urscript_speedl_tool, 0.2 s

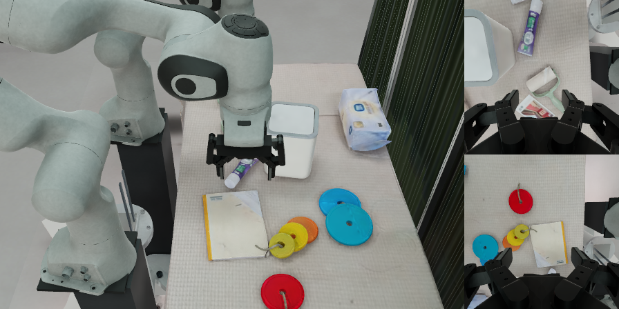R 21 689 654, 2 100 2, -100 2 5, 85. L 10 764 1086, 2 100 7, -98 1 19, 62. Camera 1002, -1 70 72, 100 1 0

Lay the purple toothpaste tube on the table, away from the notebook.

speedl(in_tool([0.000, 0.000, 0.000, 0.00, 0.00, 0.00]), a=5) # right
rq_move(0) # right
speedl(in_tool([0.104, 0.015, 0.093, 0.02, -0.12, 0.17]), a=5) # left
rq_move(69) # left
